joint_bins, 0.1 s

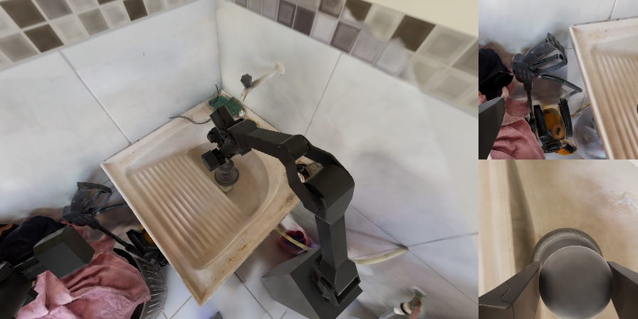R joints 2 122 87 -30 -3 -2, 495 -205 23, 41 6 -91, 8 -100 -3, 36. L joints -1 69 74 -45 0 -1, 349 222 287, 77 -1 -64, -1 -100 1, 86. Camera 131 -32 637, 44 -29 -85, -55 -83 0

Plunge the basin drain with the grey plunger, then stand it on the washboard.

129 124 139 113 126 130 0 128 128 128 128 128 128 255
